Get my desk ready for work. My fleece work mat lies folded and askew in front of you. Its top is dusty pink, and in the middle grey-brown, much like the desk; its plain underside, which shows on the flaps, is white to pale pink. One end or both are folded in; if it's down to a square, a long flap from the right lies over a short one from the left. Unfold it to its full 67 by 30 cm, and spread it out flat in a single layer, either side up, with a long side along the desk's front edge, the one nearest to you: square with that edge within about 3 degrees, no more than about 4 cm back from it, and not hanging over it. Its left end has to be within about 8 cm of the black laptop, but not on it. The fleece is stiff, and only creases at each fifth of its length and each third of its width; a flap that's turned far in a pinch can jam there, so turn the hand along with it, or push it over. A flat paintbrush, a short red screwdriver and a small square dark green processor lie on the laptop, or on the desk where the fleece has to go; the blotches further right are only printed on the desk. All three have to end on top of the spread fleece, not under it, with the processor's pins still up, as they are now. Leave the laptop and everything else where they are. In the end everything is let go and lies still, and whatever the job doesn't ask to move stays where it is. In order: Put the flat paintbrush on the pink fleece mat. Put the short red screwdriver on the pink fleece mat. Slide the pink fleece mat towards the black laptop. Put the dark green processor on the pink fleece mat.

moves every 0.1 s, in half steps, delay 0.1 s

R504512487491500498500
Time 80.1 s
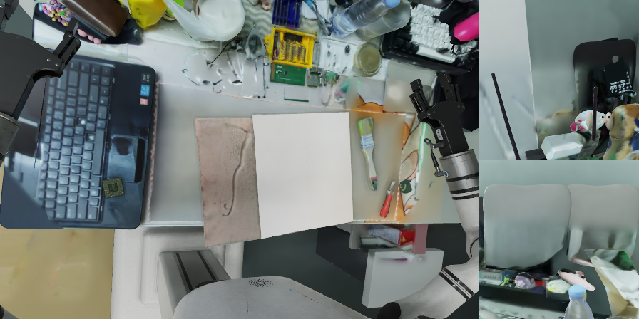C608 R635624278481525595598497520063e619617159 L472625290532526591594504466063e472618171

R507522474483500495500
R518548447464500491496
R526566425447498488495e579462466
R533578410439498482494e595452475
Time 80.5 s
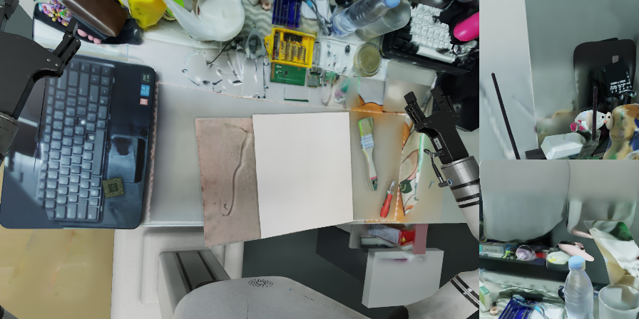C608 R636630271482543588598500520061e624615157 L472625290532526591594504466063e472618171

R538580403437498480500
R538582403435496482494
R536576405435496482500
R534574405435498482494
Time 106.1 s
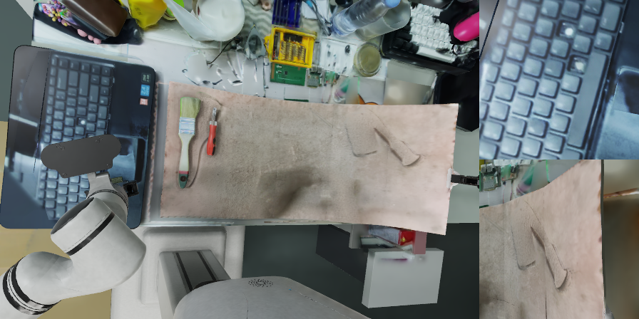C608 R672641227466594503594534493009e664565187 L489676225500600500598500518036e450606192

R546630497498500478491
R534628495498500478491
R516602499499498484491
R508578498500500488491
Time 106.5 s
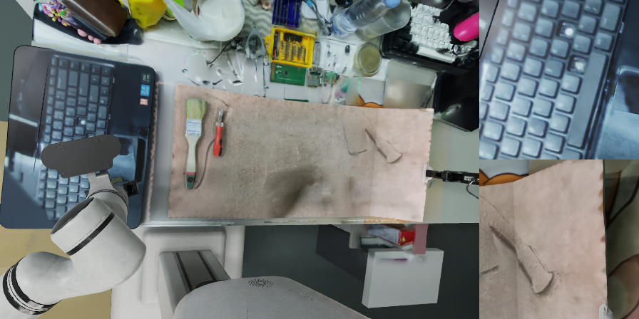C608 R682666226481598501598519493009e661575188 L489676225500600500598500518036e450606192

R502558502500500490491
R498552498498500492491
R498538498
R498528500499500496491
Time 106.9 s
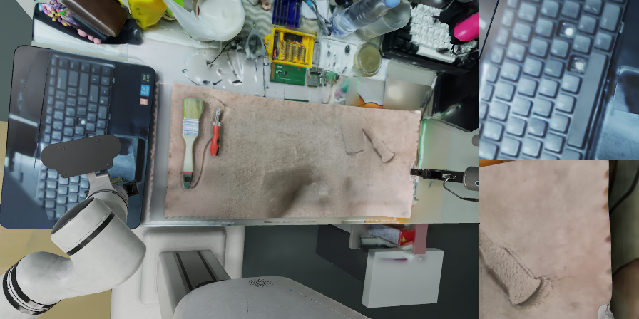C608 R683678226488599501599512493009e659581187 L489676225500600500598500518036e450606192

R500514502
R498504502
hold
hold
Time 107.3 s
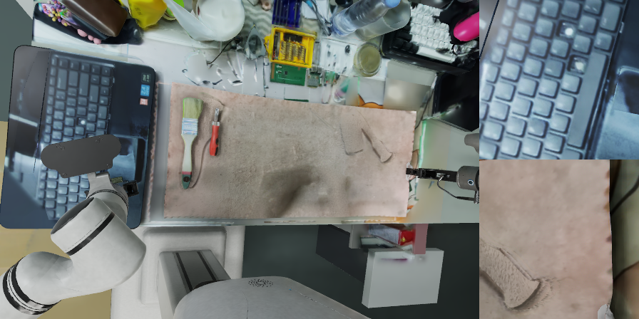C608 R683680226490599501599510493009e659583187 L489676225500600500598500518036e450606192

hold
R501500506
R500500512
R501500526
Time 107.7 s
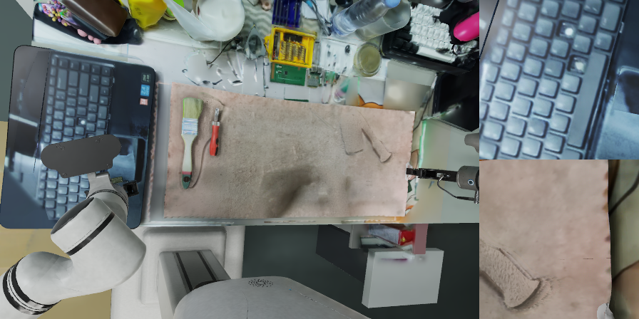C608 R683680226490599500599510492009e658582188 L489676225500600500598500518036e450606192

R501500536502502502491
R499498535
R498498529
R497500517
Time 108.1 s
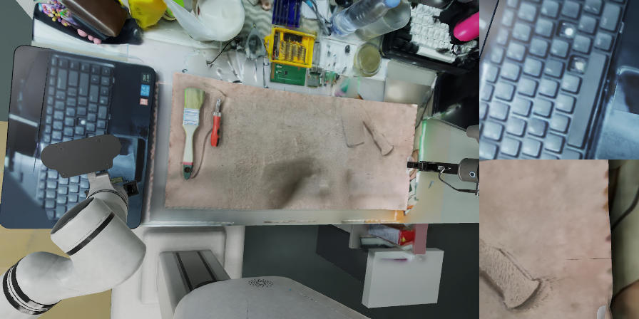C608 R683680231489599501599511491009e656581196 L489676225500600500598500518036e450606192

R498500511
R499500504
hold
hold
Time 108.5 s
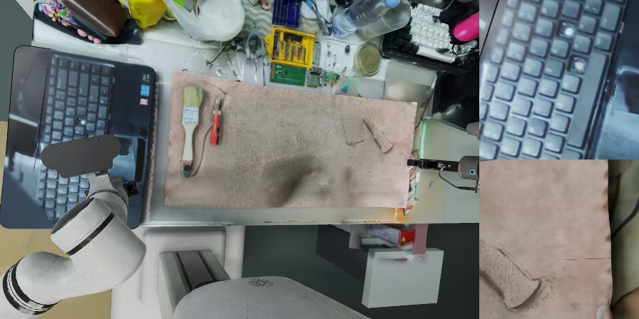C608 R683680232489599501599511492009e655580199 L489676225500600500598500518036e450606192

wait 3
R498500498
R499500494500498500491
R500500482498496500491
R502498477498494498491
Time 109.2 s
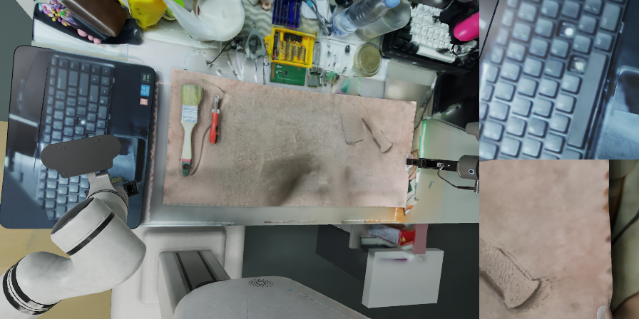C608 R683680233489599501599511493009e655581197 L489676225500600500598500518036e450606192

R502500477
R504500477498496500491
R503500485
R502498491
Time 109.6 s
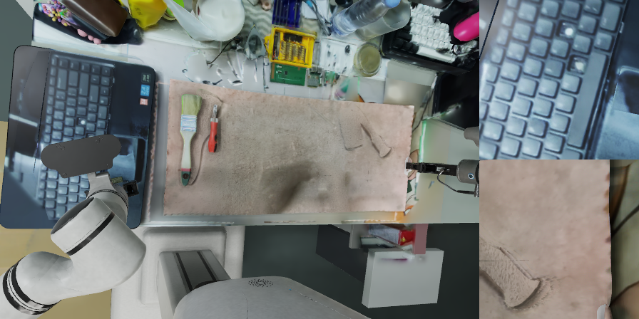C608 R682680230490599501599510495009e657582192 L489676225500600500598500518036e450606192

R503498493
R503500493
R503500493
R501500496
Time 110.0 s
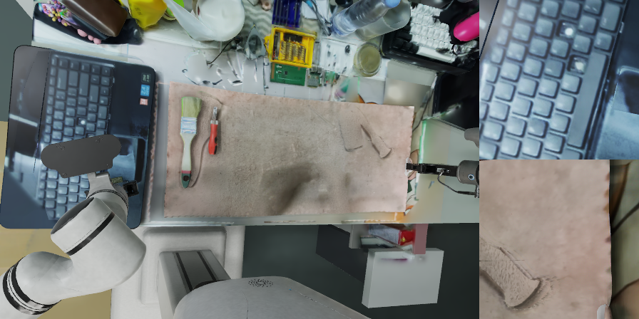C608 R683680230489599501599511496009e657582192 L489676225500600500598500518036e450606192

R501498496
hold
hold
hold
